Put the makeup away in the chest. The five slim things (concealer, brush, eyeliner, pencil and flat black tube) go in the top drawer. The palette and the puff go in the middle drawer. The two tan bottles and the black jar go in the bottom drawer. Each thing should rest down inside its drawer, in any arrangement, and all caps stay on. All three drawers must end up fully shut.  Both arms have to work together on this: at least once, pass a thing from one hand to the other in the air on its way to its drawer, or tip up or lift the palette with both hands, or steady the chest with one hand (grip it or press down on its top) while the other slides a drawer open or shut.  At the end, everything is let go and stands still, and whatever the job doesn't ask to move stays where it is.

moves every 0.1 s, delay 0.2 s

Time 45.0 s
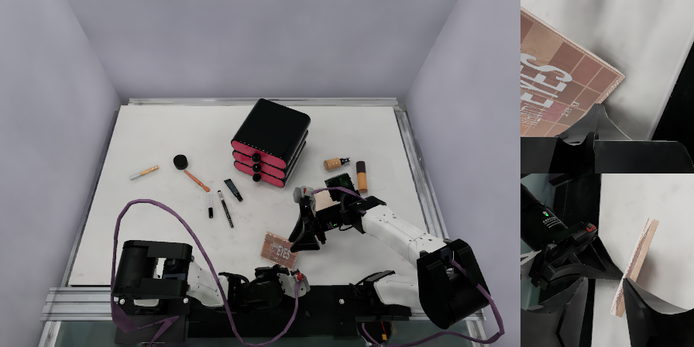C559 R520710320409535479497547588032 L516737311563552558535548419000

R505517477489500490500 L489517500497501508500
R503515475490500491500 L489516500497501508500
R503515473491500490500 L489516500497501508500
R503517473492501489500 L489516500497501508500
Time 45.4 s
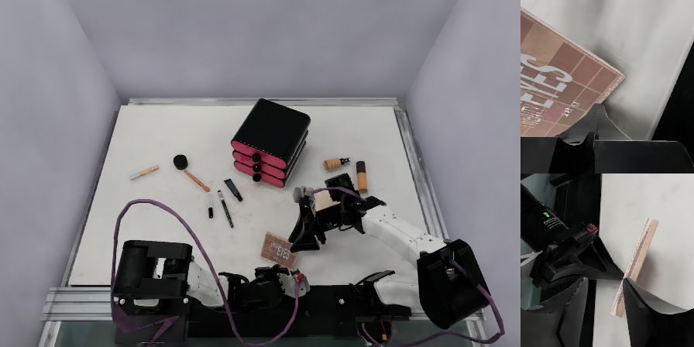C559 R520709319408534479497547588032 L516737311563552558535548419000

R505519478492502488500 L487503493495503507500
R506520484493503488500 L486490486494505505500
R507521490493504488500 L485485484493505505500
R508521493494504488500 L486476484490510499500
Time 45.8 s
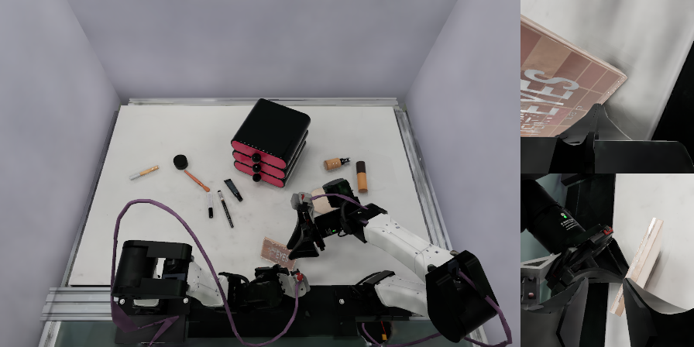C559 R518708314409533476494548588032 L515737311563554556532548418000

R508521493494503489500 L489472484486513494500
R508521493494503489500 L486478488483517492500
R508521493494503489500 L487482493482519491500
R508521494494503488500 L488490498482521491500
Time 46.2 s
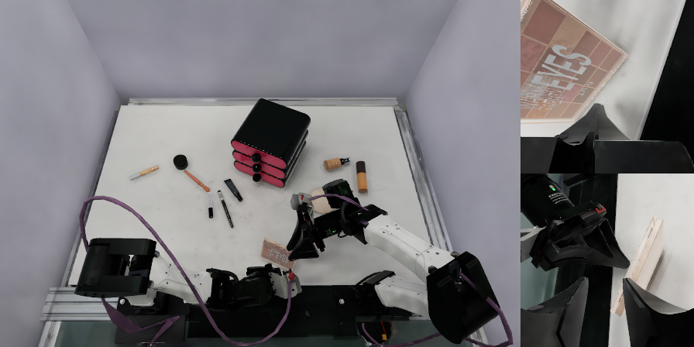C559 R518708314409533476495549587032 L510730308569556546527539412000

R508521495494503488500 L489495496482524491500
R508521495494503488500 L492496495482526490500
R508520495494503488500 L495492493483528487500
R508520495494503488500 L498489494483529484500
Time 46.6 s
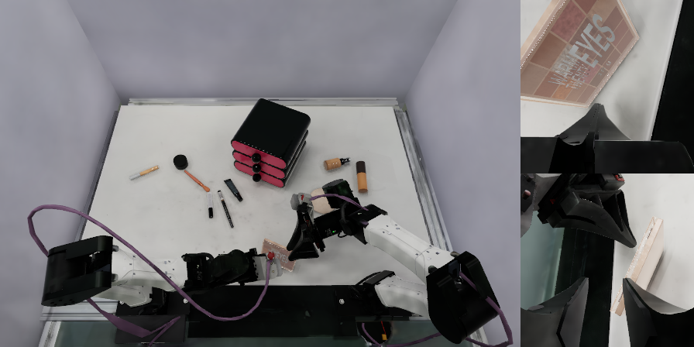C559 R518708313409533475494550587031 L502730312576558529519522404000

R508520495494504488500 L499486494484530482500
R508520495494504488500 L501484496484531481500
R508520495495504488500 L500485496485532481500
R508520495495503488500 L502484499485532480500
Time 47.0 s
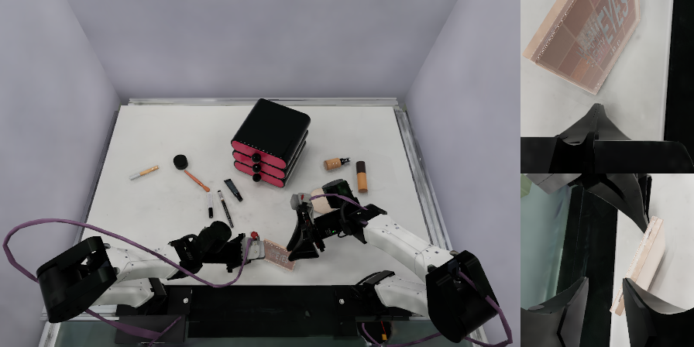C559 R518708313409533475494550586031 L497731317584554507507502400000

R508520495495503488500 L507476503488530478500
R508520495495504488500 L511473504492526479500
R508520495495504488500 L510475500494522482500
R508520495495503488500 L508478498494519485500
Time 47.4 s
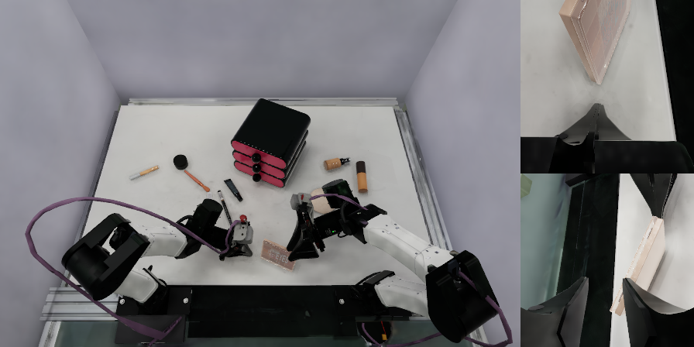C559 R518708313409533475494550586031 L495732320589543483488487402000

R508520495495503488500 L507481500494516488500
R508520495495503488500 L506482503494513489500
R508520495495503488500 L504483503494512490500
R508520495495504488500 L503484502493511490500
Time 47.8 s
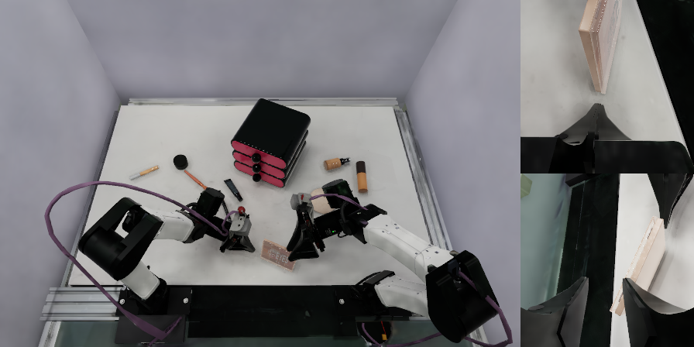C559 R518708313409533475494550586031 L496731322589536471475484404000

R508520495495504488500 L503484503493510491500
R508520495495503488500 L503484500494508491500
R508520495495503488500 L503484497495506492500
R508520495495503488500 L503483495496505493500
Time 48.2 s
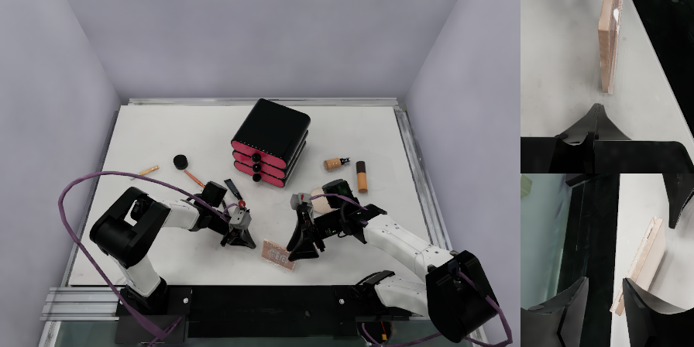C559 R518708313409533475494550586031 L497731324588532465469482407000

R508520495495504488500 L503483497496504493500
R508520495495503488500 L503483498496504493500
R508520495495503488500 L504483499496504493500
R508520495495503488500 L505483499497503493500
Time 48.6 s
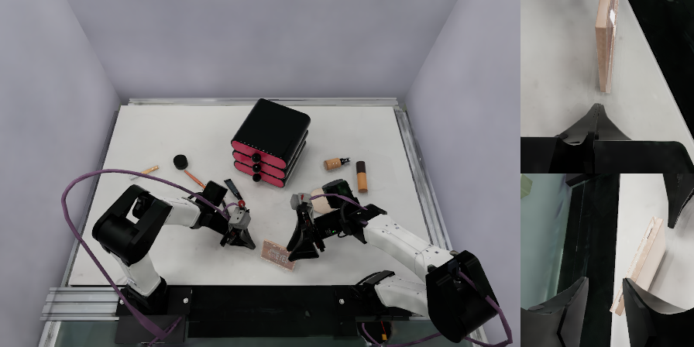C559 R518708313409533475494550586031 L496731323587532463468481407000

R508520495495504488500 L505483500497503493500
R508520495495503488500 L505483500497503493500
R508520496495503488500 L505483500497503493500
R508520496495503488500 L505483500497503493500
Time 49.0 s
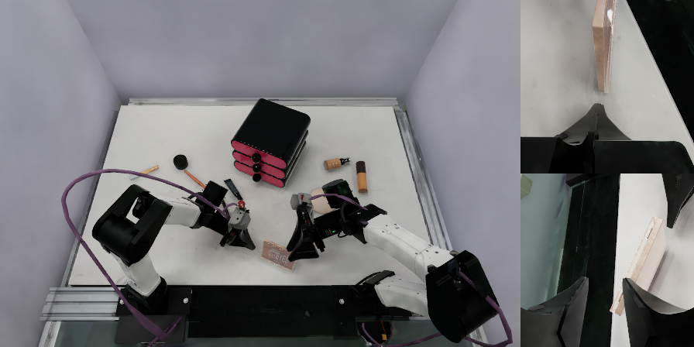C559 R518708313409533474494551586031 L496731323587532463468481407000

R508520496495503488500 L505483500497503493500
R508520496496504488500 L505483500497503493500
R508520496496504488500 L505483500497503493500
R508520496496504488500 L505483500497503493500
R508520496496503489500 L504484500497503494500
R508520496496503489500 L503487500497502495500
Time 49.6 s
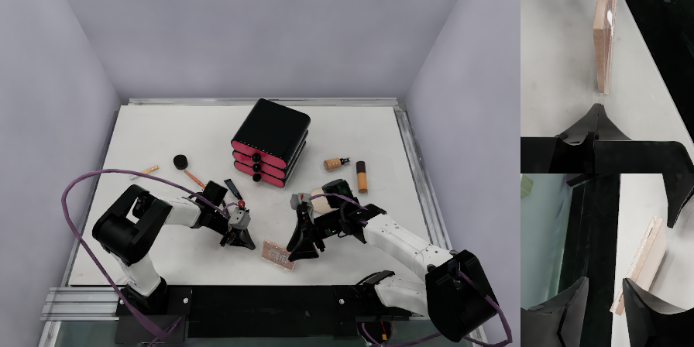C559 R518708313409533474494551586031 L497730323587530462466481408000

R508520496496504488500 L501492498498501497500
R508520496496504488500 L500496497498501498500
R508520496496504488500 L500496497
R508520496496503489500 L500496498
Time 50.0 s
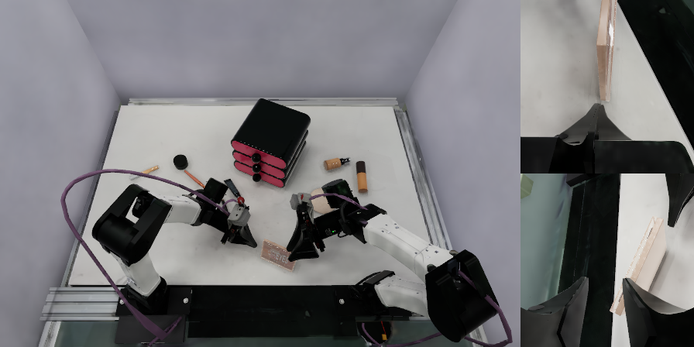C559 R518708313409533474494551586031 L497728324588527461465481408000

R508520496496503489500 L500497498
R508520496496503488500 L500497498
R508520496496504488500 L500497498
R508520496496504488500 L500497498
R508520496496504489500 L499497498498501498540
R508520496496503489500 L499497498498501498540
R508520496496503489500 L500497498499501499540
R508520496496503489500 L500497498499500499524
R508520496496504488500 L500498499499500499520
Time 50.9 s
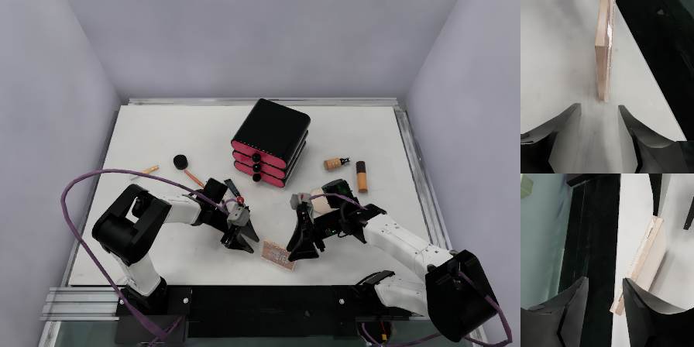C559 R518708313409532474494551586031 L497727323588526460465481409046

R508520496496504488500 L500498499499500499510
R508520496496503489500 L500498499
R508520496496503489500 L500498499
R508520496496503489500 L500498499
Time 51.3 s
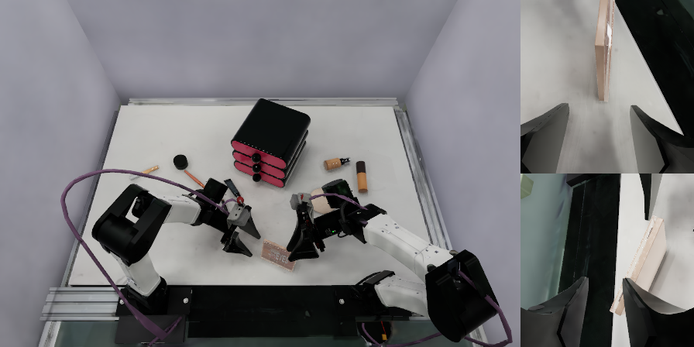C559 R518708313409532474494551586031 L497727323588526460465481409061

R508520496496504488500 L507498494503501497500
R508520496496504488500 L514499490506501496500
R508520496496504489500 L518501487506501497500
R508520496496503489500 L520501487505500498500
R508520496496503489500 L519499496505498499500
R508520496496503489500 L513500502504496500500
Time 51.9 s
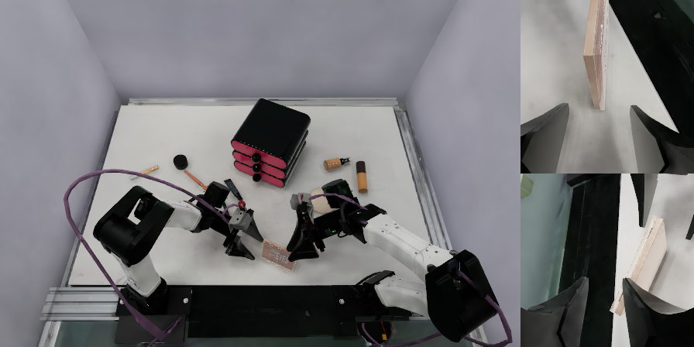C559 R518708313409532474494551586031 L502727320588523458461485409061

R508520496496504488500 L510503502502496502500
R508520496496504488500 L508506500501496503500
R508520496496504489500 L508509497501497504500
R508520496496503489500 L508511496501497504500
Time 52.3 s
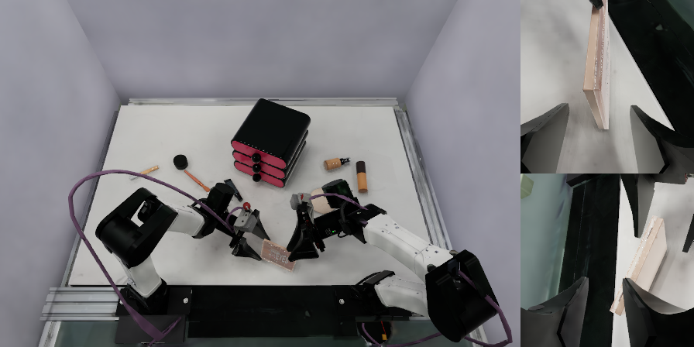C559 R518708313409532474494551586031 L505725320589522459461488409061

R508520496496503489500 L508512496500496504500
R508520496496503489500 L506511497500496504500
R508520496496504488500 L504510499500496504500
R508520496496504488500 L502509500501496503500
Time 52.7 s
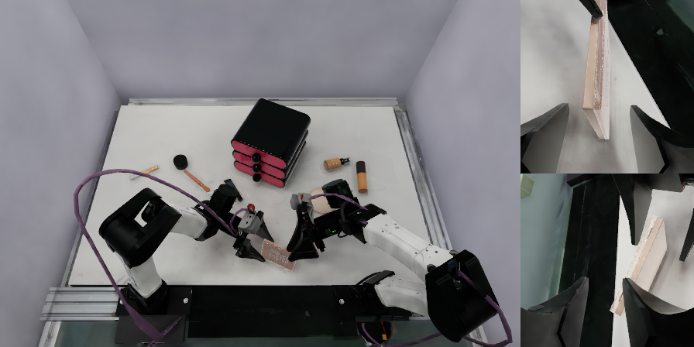C559 R518708313409532474494551586031 L508726319588523459461487409061

R508520496496504489500 L500509501501496503500
R508520496496503489500 L500510500501497503500
R508520496496503489500 L499510499500497504500
R508520496496503489500 L499511499500497504500
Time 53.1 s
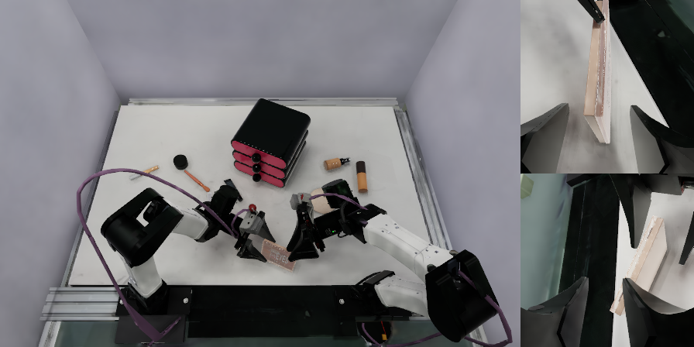C559 R518708313409532474494551586031 L508725319589522460461488409061

R508520496496504488500 L499510499500497504500
R508521496496504488500 L499510499500497504500
R508520496496504489500 L499510499500497504500
R508520496496503489500 L499510499500497504500
R508520496496503489500 L499510499500497504500
R508520496496503489500 L499510498500497503500
R508520496496504489500 L499507499500498503500
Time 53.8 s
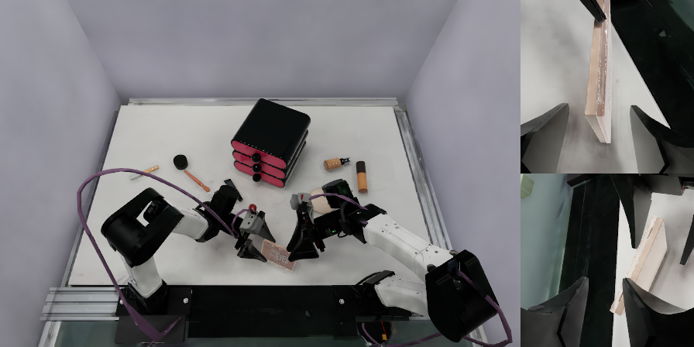C559 R518708313409532474494551586031 L508727319589524461463487408061

R508521496496504488500 L500503500
R508520496496504488500 L501500502
R508520496496503489500
R508520496497503489500
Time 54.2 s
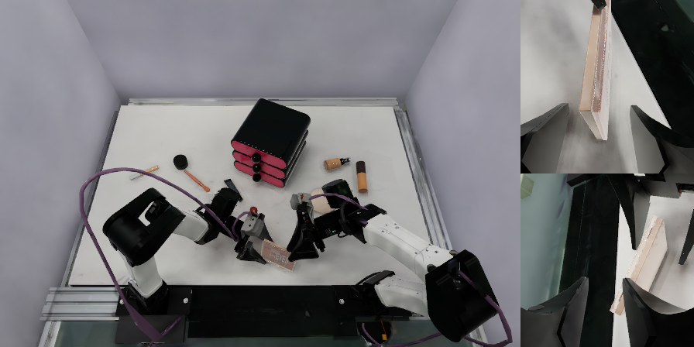C559 R518708313409532474494551586031 L508728318589526462464486408061

R508520496496503489500
R508520496496504489500
R508520496496503489500
R508520496496503489500
R508520496496503489500
R508520496497504489500
R508521497497504488500
R508520496497504489500 L501498501
R508520496496503489500 L501498501501500499460
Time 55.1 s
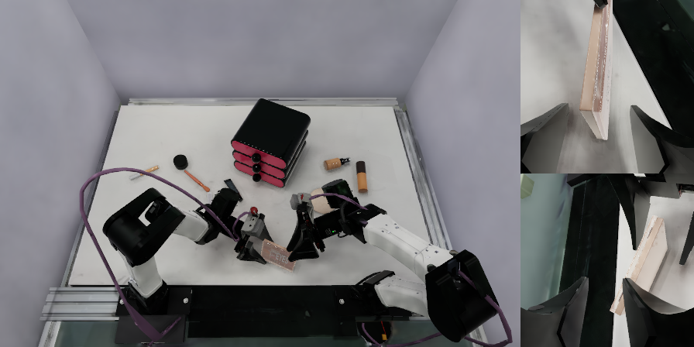C559 R518708313409532474494551586031 L508729318589526462465486408061

R508520496496503489500 L501498501501500499460
R508521496496503488500 L501498501501500499460
R508520496497504489500 L501498501501500499477
R508520497497504489500 L501498501501500499481
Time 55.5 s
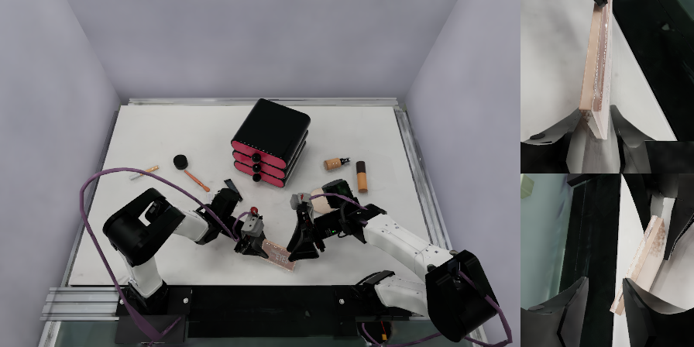C559 R518708313409532474494552586031 L507729318589526462465485408018

R508521497497504488500 L501498503502500499489
R508521496496504488500 L501498503502500499489
R508521497496504488500 L501498502502500499489
R506511498497504488500 L501498502
R505500500497503489500 L501498502
R505488505497504489500 L501498503
R504477509498503490500 L501498503
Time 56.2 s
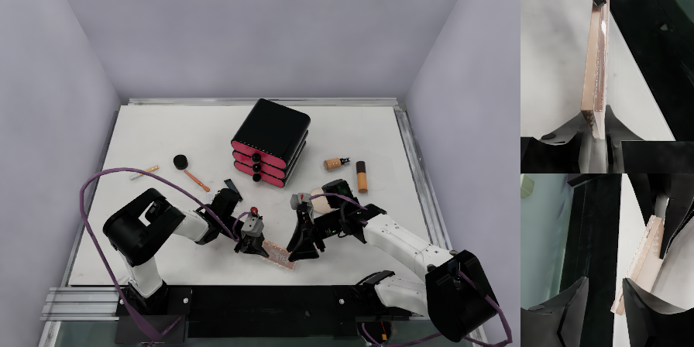C559 R519708313409534474496553585031 L507729318588526461464485408012

R505467518500502493500 L501497503
R507464525501501495500 L501497502
R509478518500501496500 L501497502
R513484519499500496500 L501494502
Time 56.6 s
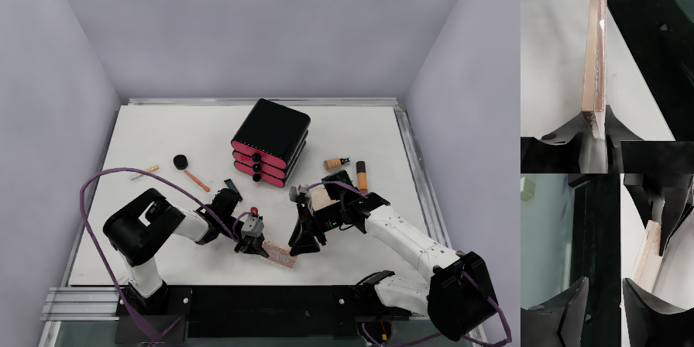C559 R519697319411539476502554584031 L507729318588526461464485408012

R515484520499498497500 L501492502
R511485518 L501492502
R508489510 L500487500
R504494494501497500500 L500483498
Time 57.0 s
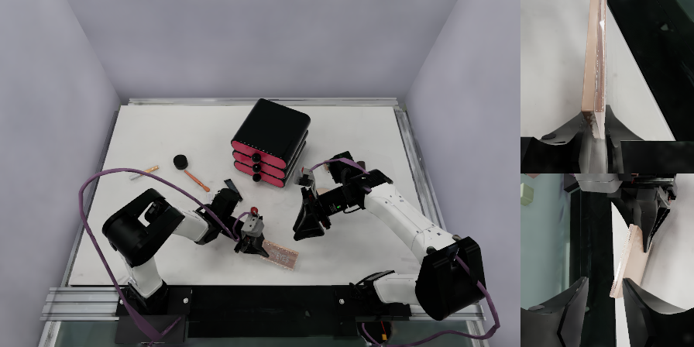C559 R523694327412541478505555583031 L507728318589527462465485408012

R501494493 L499479496
R500494497 L499477494501501497490
R498495502502501497500 L494479489497502499490
R497496507503503493500 L488482484493503502490
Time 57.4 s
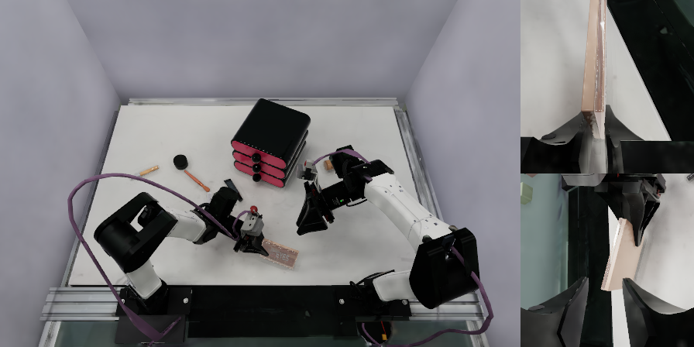C559 R524694326412542476504556583031 L507724318589527464466488407012

R494505515504507487500 L477490473486503505490
R492513522506510483500 L469497465480504507490
R492514523507510484500 L470501464480505506490
R491517529508514484500 L467499462477505506490
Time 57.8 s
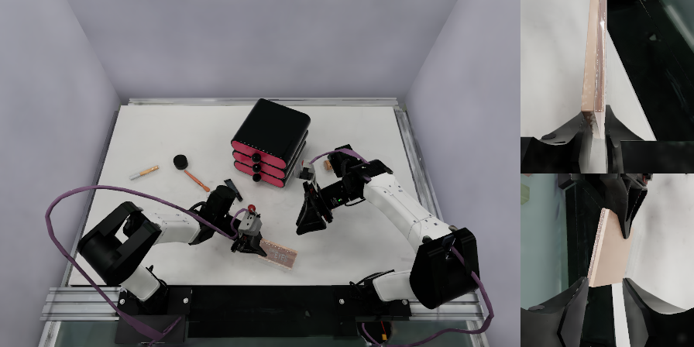C559 R523697328416550479513556582031 L503721313588528461466480408012

R490520533508518484500 L466493461475505505490
R491517529507516487500 L471490465478505502490
R491519530506519488500 L473476471479503499490
R490519532507521489500 L475465476478501497490
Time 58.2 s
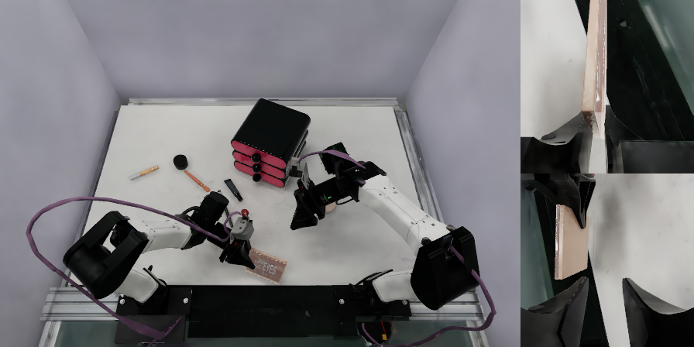C559 R520701333421560490528550582031 L495721306586529457469463412012

R490517529506519491500 L478463481481500496490
R489515529506520492500 L485457489484499494490
R489512530507521494500 L491454496487499494490
R489513531507522494500 L495448505490497493490
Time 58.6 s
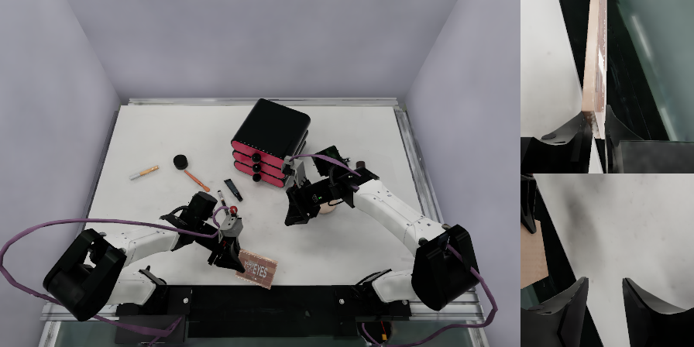C559 R518706339427568505547545576031 L489713303588524458473454416011

R491509525506517496500 L498454506492499493490
R490507527507517497500 L499452507493498492490
R490506527507518498500 L498453508492498493490
R488508528507520498500 L497446512494496492490
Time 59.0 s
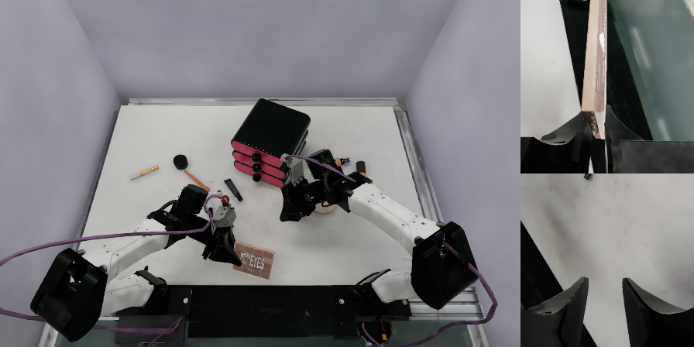C559 R516710344431571516559542569031 L489703307591521464477453415011

R490505523507517499500 L498452510496498492490
R490504525507518500500 L497452509495497493490
R489503526508519501500 L495453509493497494490
R487503528508521502500 L493448514493494494490
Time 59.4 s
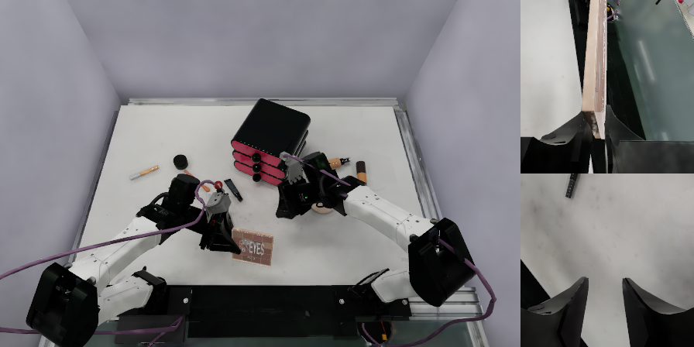C559 R514713347436572526569539561031 L488693313594518471482454413011

R489501524508517501500 L495455510495497494490
R489500525508519503500 L494457512493496495490
R488498527509520504500 L493458516491494496490
R488499527509521504500 L491456522490491497490
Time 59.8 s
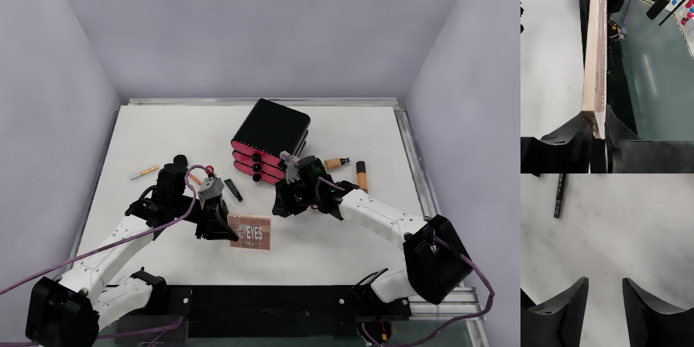C559 R512715350440572535576538552031 L487684317596516478488453413011

R486500528509525506500 L490459528487488498490
R485499531510528508500 L489464532485487500490
R484497532511531511500 L488474537482484501490
R484495534512532513500 L488481542481483503490
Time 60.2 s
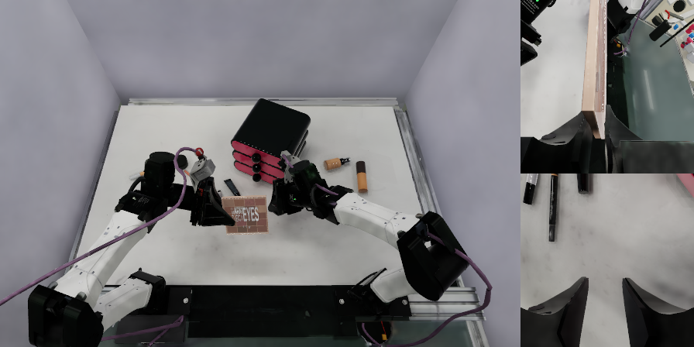C559 R509719354446569548584539537031 L484673327599514492501444417011

R484490534513533515500 L487490541479481504490
R484486534514533517500 L486494542479481504490
R485483533514532519500 L485498542480481504490
R487481531514532520500 L483501542480481503490
